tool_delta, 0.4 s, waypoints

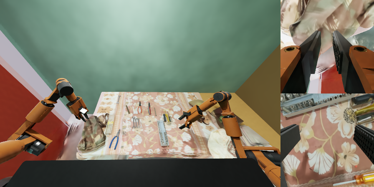R 300 667 368, -38 93 2, 24 7 97, 72. L -407 624 384, -1 100 -4, -38 -4 -92, 17. Base. Camera 791, 0 69 73, 100 0 0

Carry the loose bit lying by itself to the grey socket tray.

R574527535514533459500 L500500500500500500499 B500500500
